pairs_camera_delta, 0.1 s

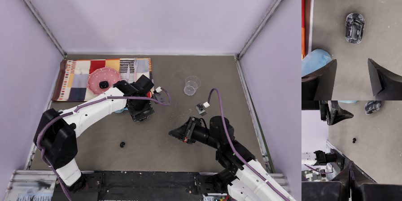R 88 129 643, -77 -25 59, 53 28 80, 0. L -70 61 762, 17 30 94, 41 84 -35, 59. Camera 801, 0 -45 -89

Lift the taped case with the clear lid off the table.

L: position x=+1 y=+10 z=+9 rotation rx=-2.1 ry=-0.3 rz=+0.8 grip=-1
